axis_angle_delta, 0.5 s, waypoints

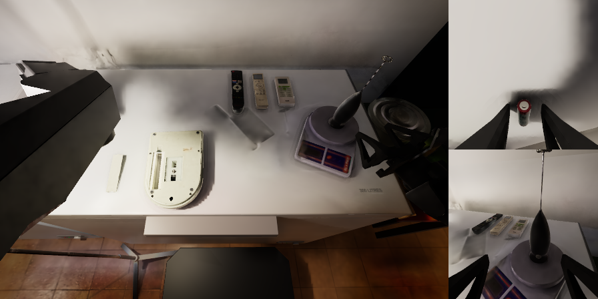R 482 -330 155, 94 33 -9, 32 -95 -4, 83. L 639 414 15, 29 -25 -92, 80 59 9, 36. Base. Camera 219 22 530, 51 -1 -86, -1 -100 0

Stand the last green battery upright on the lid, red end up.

right position: 0.0 0.0 0.0; rotation: 0.75 -0.65 -0.08 0.1; gripper: 8.4
left position: 0.1 -0.2 -0.1; rotation: -0.85 -0.28 -0.46 0.4; gripper: 0.3
